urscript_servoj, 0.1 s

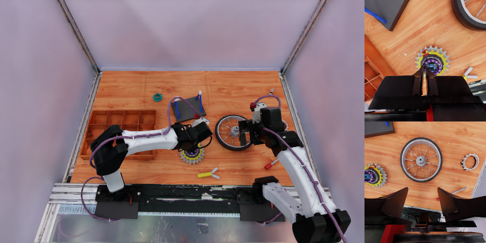R joints 11 49 46 -48 0 0, 216 -264 150, 61 12 -78, 19 -98 0, 87. L joints -64 100 68 -35 -24 -28, 210 0 71, 51 -14 -85, -47 -87 -14, 6. Camera -181 8 936, 51 3 -86, 2 -100 -2
servoj([0.1897, 0.8469, 0.7983, -0.8353, 0.0046, -0.0062]) # right
rq_move(3) # right
servoj([-1.1097, 1.7379, 1.1840, -0.6128, -0.4178, -0.4820]) # left
rq_move(237) # left

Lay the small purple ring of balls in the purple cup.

rq_move(0) # right
servoj([-1.1041, 1.7438, 1.1737, -0.6023, -0.4226, -0.4849]) # left
rq_move(255) # left
